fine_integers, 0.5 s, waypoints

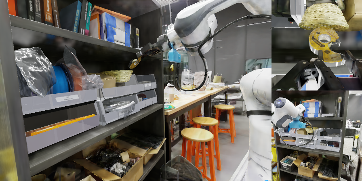R 487 65 729, 91 30 -30, -32 95 0, 43. Camera -25 541 624, 76 -64 -11, -65 -76 -5
48661,6530,72920,-3019,18539,2243,4277

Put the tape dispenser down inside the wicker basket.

57929,9503,68982,-3014,19021,2058,330
